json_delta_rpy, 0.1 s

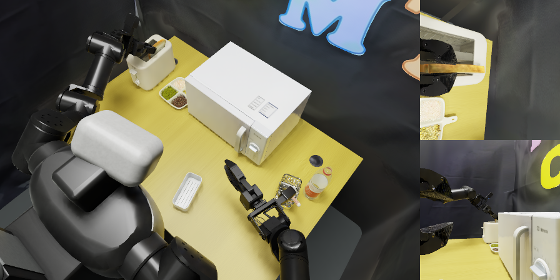R 383 -70 259, 26 97 0, 1 0 -100, 39. L 642 600 187, 77 5 -64, 7 -100 -1, 10. Camera 16 -332 1194, 37 34 -86, 67 -74 -1

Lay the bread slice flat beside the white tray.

{"right": {"grip": 0.43}, "left": {"position": {"x": -0.7, "y": -0.9, "z": 8.4}, "rotation": {"roll": -0.2, "pitch": 0.2, "yaw": 0.0}, "grip": 0.00}}
